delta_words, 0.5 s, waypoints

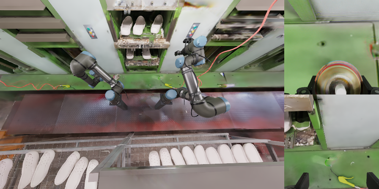R 413 673 684, 0 87 50, 100 0 -1, 88. L -685 1232 741, -1 94 34, 100 0 2, 66. Camera 1396, 1 95 33, 100 -1 0

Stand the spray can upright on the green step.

L right 1 down 26 near 1 tipaway 0 close 26
